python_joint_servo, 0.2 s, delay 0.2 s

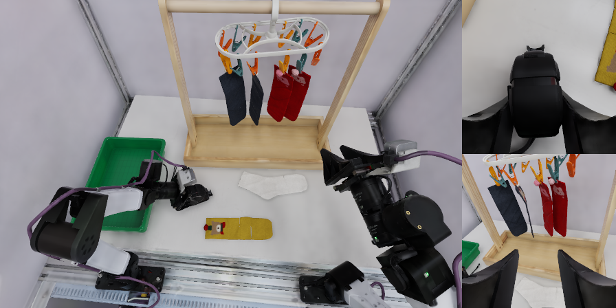R joints 30 31 55 -16 13 5, 221 -216 428, 95 29 14, 31 -94 -12, 44. L joints -10 89 28 9 46 40, 275 151 40, 31 -78 -54, -92 -39 3, 44. Camera -107 -13 889, 56 4 -83, 6 -100 -1
right.servo_j([0.526, 0.548, 0.965, -0.283, 0.228, 0.092])
right.gripper.move(0.044)
left.servo_j([-0.169, 1.547, 0.491, 0.151, 0.797, 0.703])
left.gripper.move(0.044)

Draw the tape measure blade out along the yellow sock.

right.servo_j([0.547, 0.685, 0.953, -0.265, 0.069, -0.044])
left.servo_j([-0.170, 1.449, 0.540, -0.021, 0.784, 0.705])
left.gripper.move(0.000)
